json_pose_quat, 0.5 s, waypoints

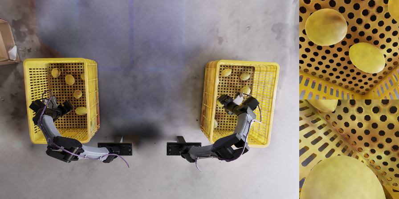R 289 -444 163, 22 31 -93, -72 -59 -36, 54. L 234 523 172, -6 -8 -99, 57 -82 3, 90. Camera 489 -1 1500, -14 0 -99, 0 -100 0
{"right": {"position": [0.289, -0.444, 0.163], "rotation": [0.188, -0.890, 0.414, -0.034], "gripper": 0.054}, "left": {"position": [0.234, 0.523, 0.172], "rotation": [0.028, 0.954, 0.295, -0.042], "gripper": 0.090}}

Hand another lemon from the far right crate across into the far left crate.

{"right": {"position": [0.299, -0.438, 0.281], "rotation": [0.229, -0.927, 0.260, -0.145], "gripper": 0.048}, "left": {"position": [0.255, 0.473, 0.263], "rotation": [0.126, 0.965, 0.227, -0.020], "gripper": 0.091}}
